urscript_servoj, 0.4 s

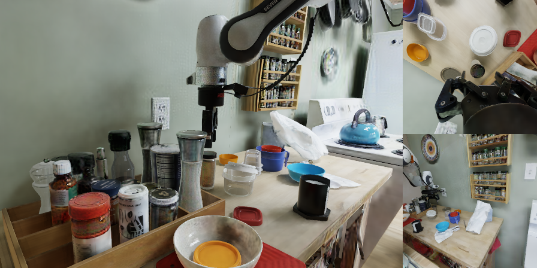R joints 10 22 20 -110 -8 130 -5, 537 301 130, -3 0 -100, -63 78 2, 87. Camera 42 780 292, 73 -66 -19, -66 -75 3
servoj([0.1800, 0.3837, 0.3498, -1.9229, -0.1462, 2.2711, -0.0918])
rq_move(1)

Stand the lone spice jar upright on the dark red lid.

servoj([0.1987, 0.4355, 0.3270, -1.9433, -0.1937, 2.3622, -0.0586])
